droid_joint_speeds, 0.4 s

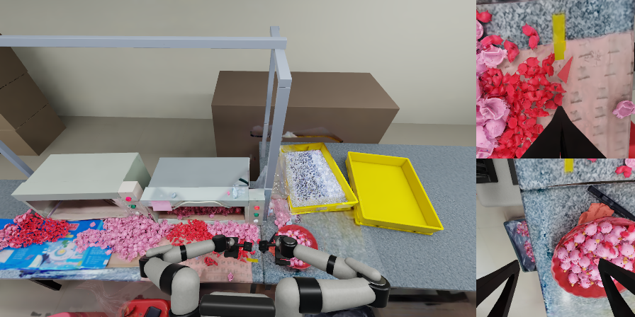R joints -55 74 -75 -141 -6 58 -58, 301 -191 167, -2 -1 -100, 100 -3 -2, 89. L joints -38 43 -70 -119 -5 53 -48, 335 29 60, -4 -27 -96, -100 7 2, 0. Camera -105 -12 1255, 69 4 -72, 4 -100 -1

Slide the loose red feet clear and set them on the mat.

[0.00, 0.00, 0.00, 0.00, 0.00, 0.00, 0.00, 0.01, 0.00, 0.00, 0.00, 0.00, 0.00, 0.00, 0.00, 1.00]
